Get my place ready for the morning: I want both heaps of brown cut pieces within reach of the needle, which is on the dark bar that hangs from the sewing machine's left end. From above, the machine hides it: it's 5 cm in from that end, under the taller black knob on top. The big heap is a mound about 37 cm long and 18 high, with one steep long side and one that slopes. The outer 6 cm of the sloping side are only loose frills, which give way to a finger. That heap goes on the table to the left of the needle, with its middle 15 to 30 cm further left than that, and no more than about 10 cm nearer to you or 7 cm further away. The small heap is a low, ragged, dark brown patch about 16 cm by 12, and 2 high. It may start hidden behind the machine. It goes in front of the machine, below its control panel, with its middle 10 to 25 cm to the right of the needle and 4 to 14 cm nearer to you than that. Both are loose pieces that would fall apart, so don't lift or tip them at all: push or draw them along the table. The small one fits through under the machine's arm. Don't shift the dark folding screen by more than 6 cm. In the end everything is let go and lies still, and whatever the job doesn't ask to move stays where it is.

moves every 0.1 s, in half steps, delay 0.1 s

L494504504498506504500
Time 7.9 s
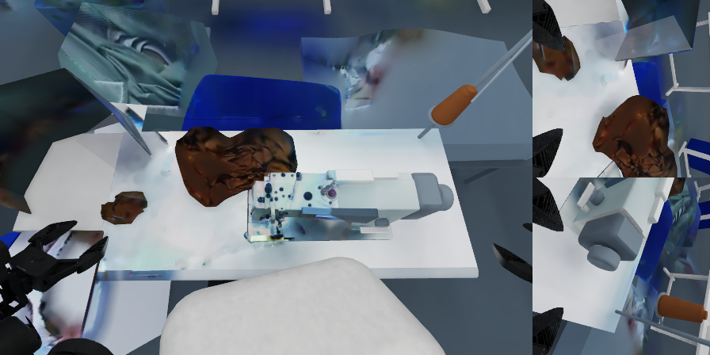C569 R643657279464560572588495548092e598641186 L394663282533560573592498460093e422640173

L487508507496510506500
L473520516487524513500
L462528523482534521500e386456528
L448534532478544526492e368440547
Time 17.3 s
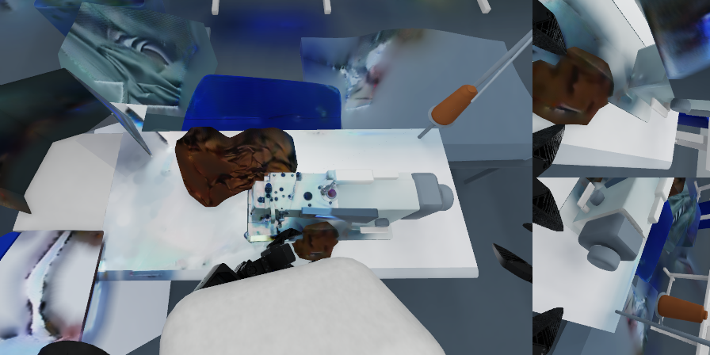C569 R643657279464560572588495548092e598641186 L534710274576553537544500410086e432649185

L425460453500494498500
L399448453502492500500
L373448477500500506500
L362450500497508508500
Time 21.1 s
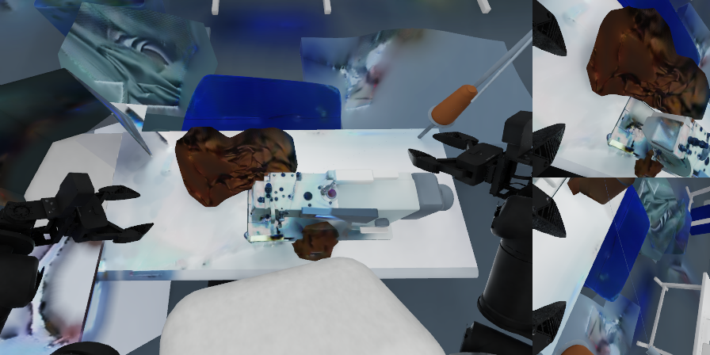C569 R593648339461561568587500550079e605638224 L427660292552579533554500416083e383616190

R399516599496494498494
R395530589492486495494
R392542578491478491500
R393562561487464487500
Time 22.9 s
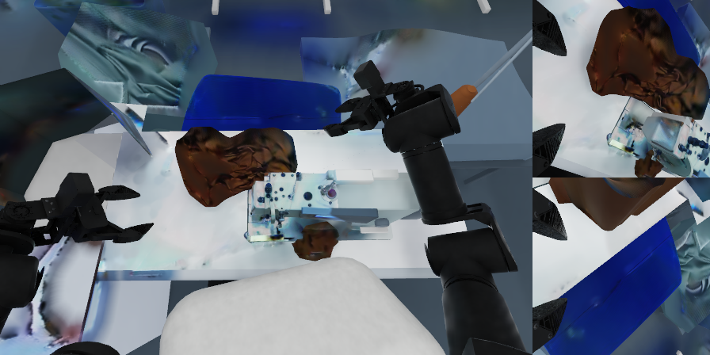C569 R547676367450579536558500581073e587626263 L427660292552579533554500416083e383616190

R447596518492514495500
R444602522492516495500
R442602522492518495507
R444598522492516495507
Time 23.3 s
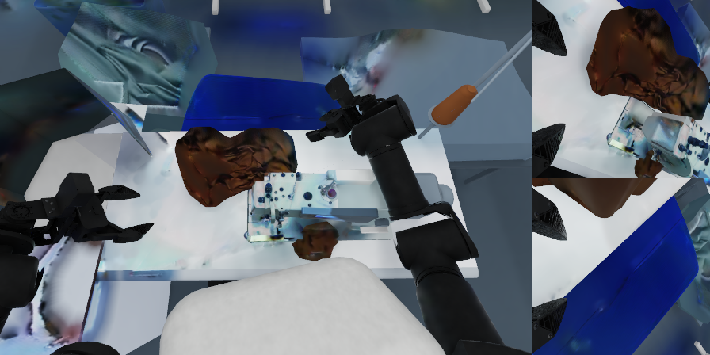C569 R536697372458582538568501574074e573627267 L427660292552579533554500416083e383616190

R443570514494512498506
R443544506496508500500
R440520502
R442508496
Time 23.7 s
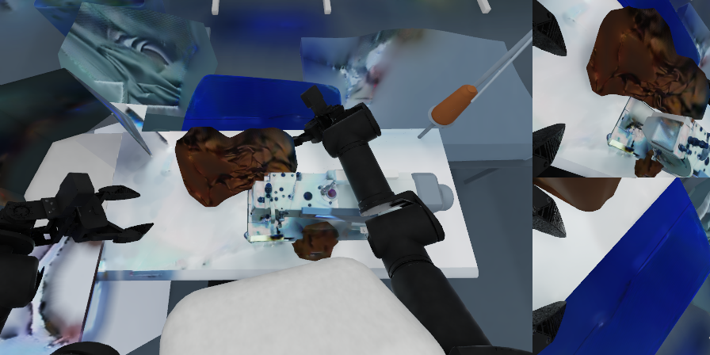C569 R524708374461584538572502570080e560623271 L427660292552579533554500416083e383616190

R452502497e487490507
R464500495
R478500494
R472500496
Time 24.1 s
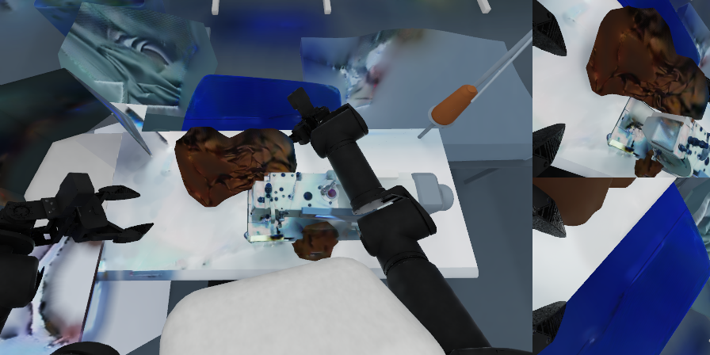C569 R517709373462584538572501569080e557622272 L427660292552579533554500416083e383616190

R476498496
R492498499
hold
hold
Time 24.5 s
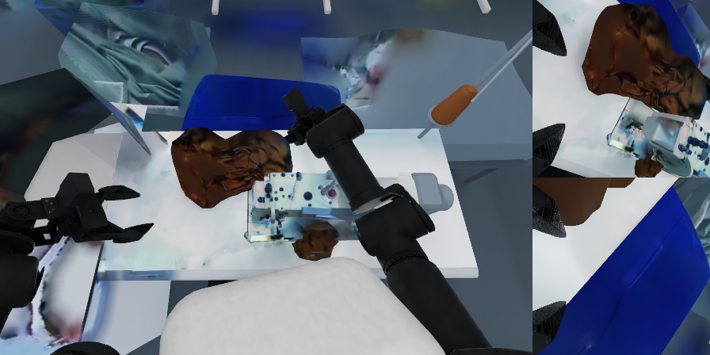C569 R514709373461584538572502570080e558623272 L427660292552579533554500416083e383616190

hold
R513500489
R526500478
R516504479
R495502490
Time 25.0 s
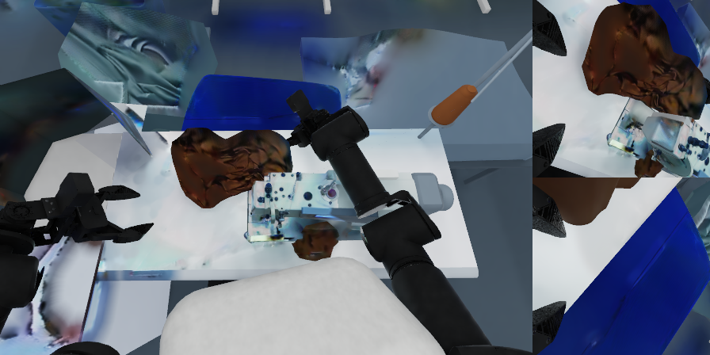C569 R517709370461584538572502570080e561626270 L427660292552579533554500416083e383616190

R478498494
R471500490e502496504
R459500485e498496504
R461500487
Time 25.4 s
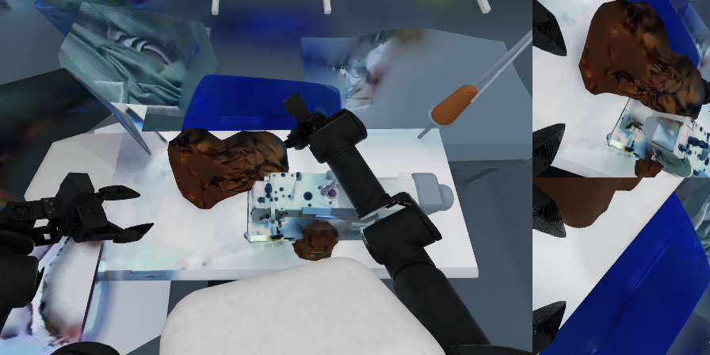C569 R512709368461584538572502569080e561627269 L427660292552579533554500416083e383616190

R457498487
R447500482
R449500484
R455500485
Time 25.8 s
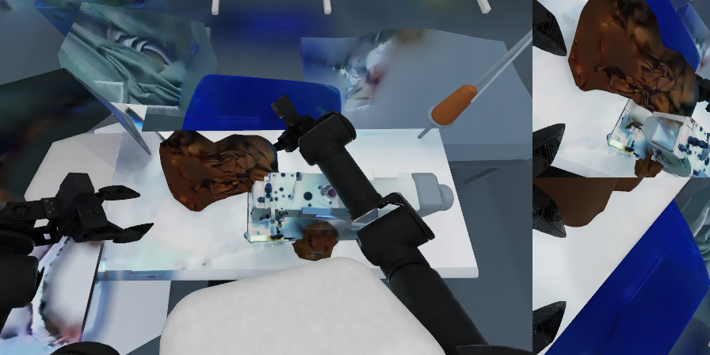C569 R504708366462584539572501569080e558627269 L427660292552579533554500416083e383616190

R467500488e498492506
R475500490e503490508
R494498500
hold
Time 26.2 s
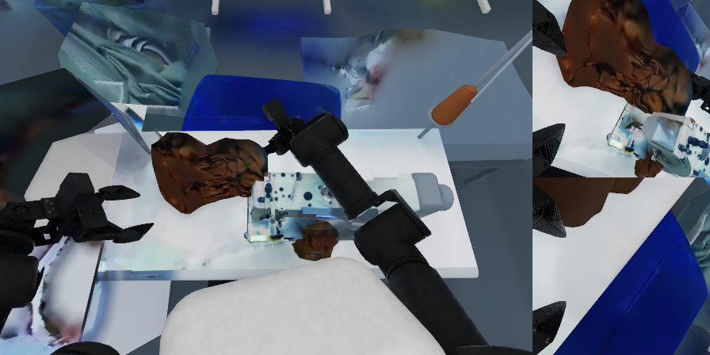C569 R499708364461584538572502570080e557626269 L427660292552579533554500416083e383616190

hold
hold
R511500493
R519500485
R507504484
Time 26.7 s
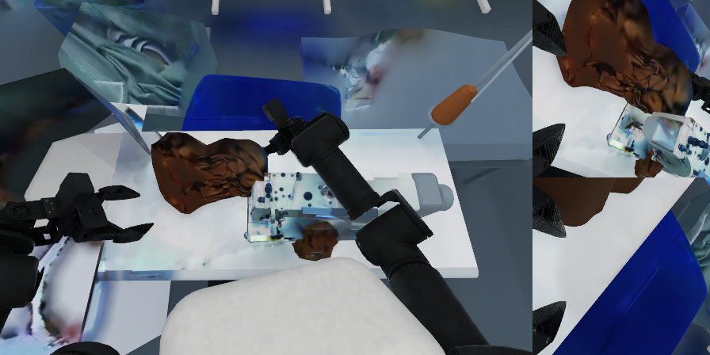C569 R501708363461584538572501570080e559627269 L427660292552579533554500416083e383616190

R489502491
R474500492e496492506
R469500490e493492508
R465498487
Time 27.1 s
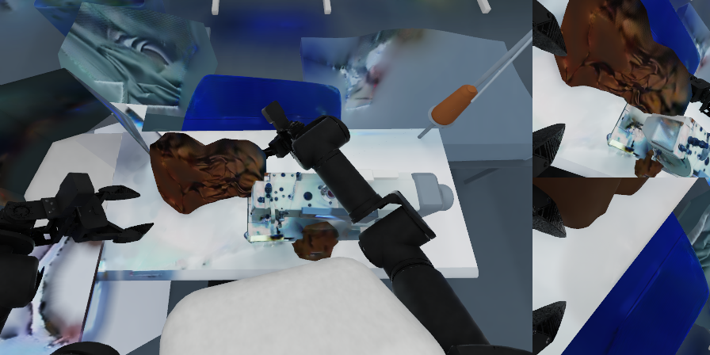C569 R498709362461584538572502569080e559628268 L427660292552579533554500416083e383616190

R457498487
R447498482
R449500480
R457502483
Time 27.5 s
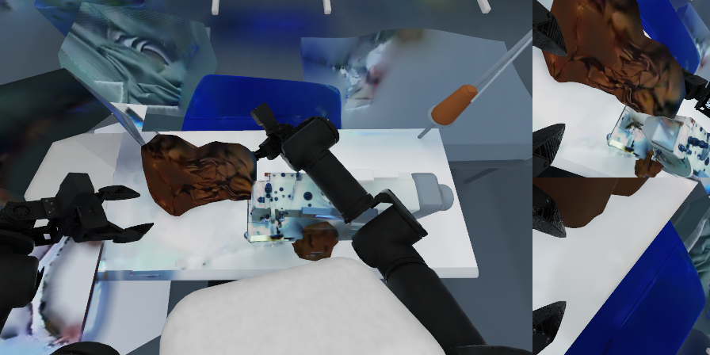C569 R490708360461584539572501569080e556627269 L427660292552579533554500416083e383616190

R461504485
R473500492
R484498495
R490498497
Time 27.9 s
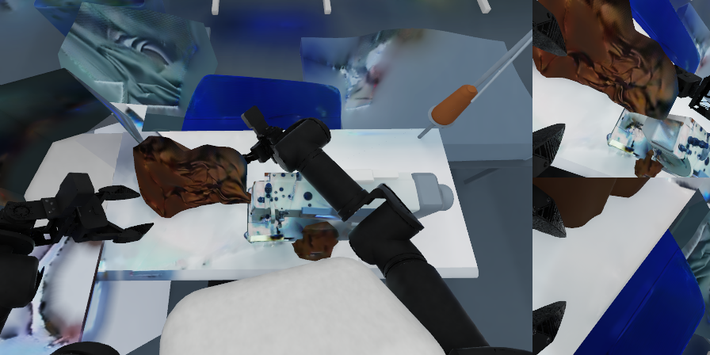C569 R485709358461584538572502569080e554625270 L427660292552579533554500416083e383616190

R492498497
R494498498
R494498498
R494498498
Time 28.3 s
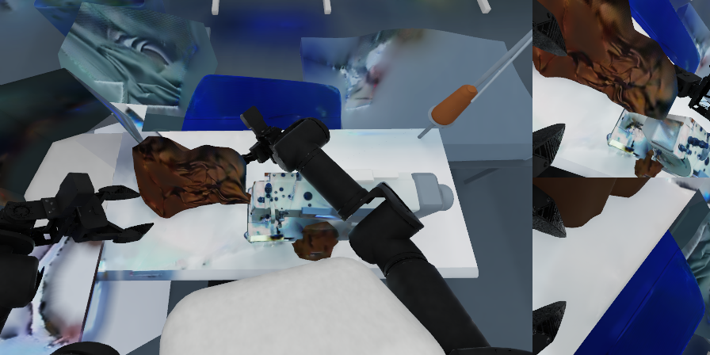C569 R484709357461584538572502569080e554625270 L427660292552579533554500416083e383616190

R494498498
R494500498
R494500498
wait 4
R512494505
R522490508500498498500
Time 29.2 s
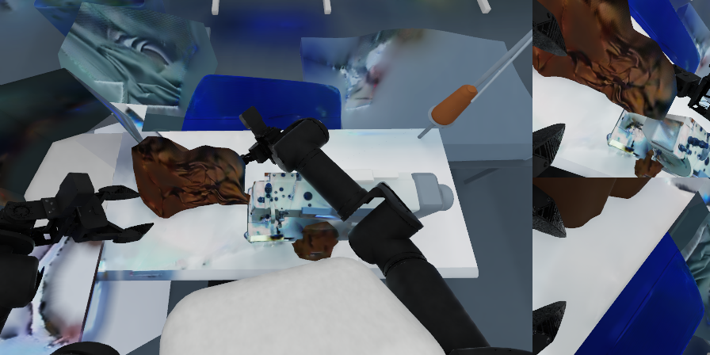C569 R484708357460584538572502570080e556624270 L427660292552579533554500416083e383616190

R551474514502494498500
R573462517504492498500
R597442517508488501505
R598426509508482507505
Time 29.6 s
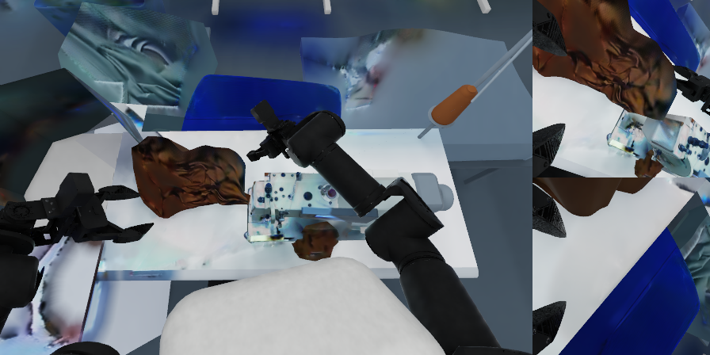C569 R498698359456582537565501576082e571622270 L427660292552579533554500416083e383616190

R606420510510482507508e623468491
R603420511510482507506
R592430509508484507506
R582440508508488505500
